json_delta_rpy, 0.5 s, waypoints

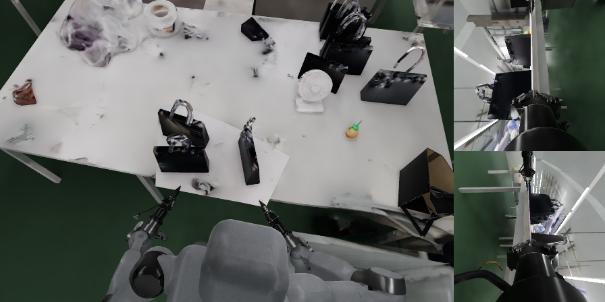R 376 -96 1, 72 70 0, 1 0 100, 2. L 373 290 2, 93 -36 0, -1 0 -100, 2. Camera -3 -5 1269, 43 8 -90, 19 -98 0

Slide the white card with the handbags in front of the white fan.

{"right": {"position": {"x": 4.1, "y": -208.6, "z": -1.0}, "rotation": {"roll": -0.4, "pitch": -0.3, "yaw": -13.9}, "grip": 0.00}, "left": {"position": {"x": 3.1, "y": -208.7, "z": 1.3}, "rotation": {"roll": -0.3, "pitch": 0.0, "yaw": -16.5}, "grip": 0.00}}
